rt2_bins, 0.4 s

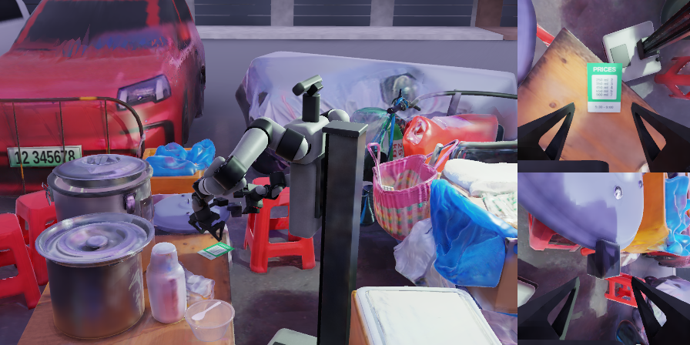R 399 -196 47, 74 -19 -64, 44 -59 68, 81. L 343 167 75, -10 -31 -95, -96 29 0, 90. Base. Camera -644 1765 999, 42 -84 -34, -90 -44 0

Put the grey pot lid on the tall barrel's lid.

0 153 116 102 126 129 128 48 163 120 139 136 103 132 0 128 128 128
